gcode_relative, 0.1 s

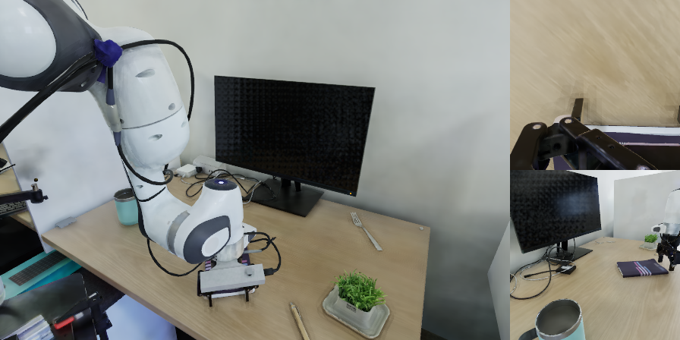R 478 -42 6, 1 1 -100, -89 45 0, 88. Camera 218 -519 620, 54 74 -41, 81 -59 -1

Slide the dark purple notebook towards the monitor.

G91 G1 X-0.1 Y0.0 Z-0.3 A0.0 B0.0 C0.0 S88.6
